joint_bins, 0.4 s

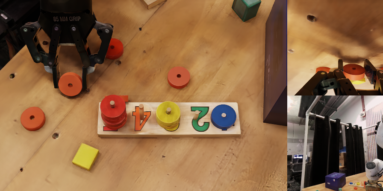R joints 28 8 -41 -147 -104 161 138, 475 -133 18, 40 -48 -78, 76 65 0, 36. Camera 768 -289 581, -30 34 -89, 75 67 0

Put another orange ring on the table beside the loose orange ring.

127 128 129 128 130 128 125 0
